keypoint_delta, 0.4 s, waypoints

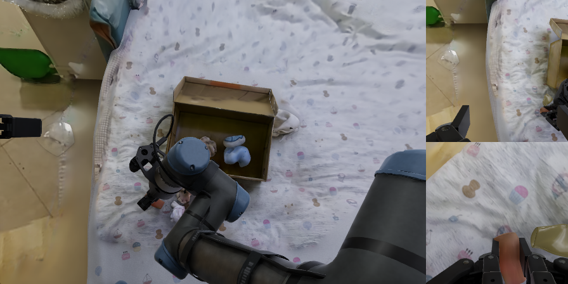R -168 858 285, -41 91 2, 58 24 78, 22. L -328 461 275, 3 86 50, 100 -1 -5, 88. Camera 921, 0 88 47, 100 0 0

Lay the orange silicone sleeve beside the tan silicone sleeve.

R496513500514505517487494482
